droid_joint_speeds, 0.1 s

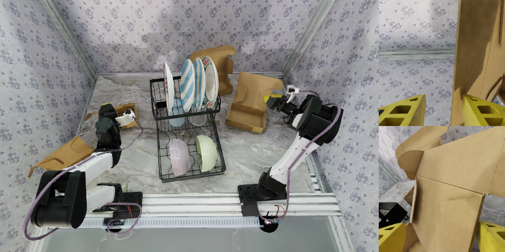R joints -36 118 51 50 -75 14, 425 -413 120, 77 63 -8, 52 -69 -50, 61. L joints -7 69 17 46 -20 87, 356 327 189, 96 26 -10, -10 -3 -99, 30. Camera -141 9 852, 50 -3 -86, -6 -100 -1

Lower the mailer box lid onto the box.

[-0.01, 0.00, 0.01, 0.00, -0.01, 0.00, 0.36, 0.02, -0.04, 0.01, -0.08, 0.03, 0.02, 0.68]
